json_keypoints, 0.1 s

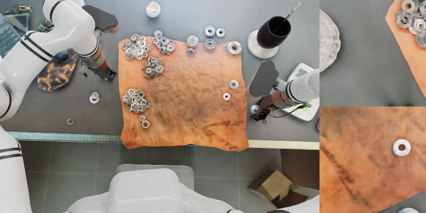R 292 -336 17, 0 1 -100, 87 -50 0, 45. L 404 153 11, 0 0 -100, -43 -90 0, 21. Camera 145 -6 716, 22 -2 -98, -1 -100 2
{"right": {"points": [291.3, -337.1, 136.6, 263.2, -320.2, 16.7, 319.9, -352.6, 16.6]}, "left": {"points": [403.6, 153.7, 131.2, 395.1, 134.8, 11.2, 412.7, 172.0, 11.1]}}

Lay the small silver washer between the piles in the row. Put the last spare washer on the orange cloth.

{"right": {"points": [290.8, -337.0, 135.5, 264.6, -321.6, 15.6, 316.6, -351.4, 15.4]}, "left": {"points": [403.7, 153.9, 129.3, 396.7, 138.2, 9.3, 411.3, 168.9, 9.3]}}
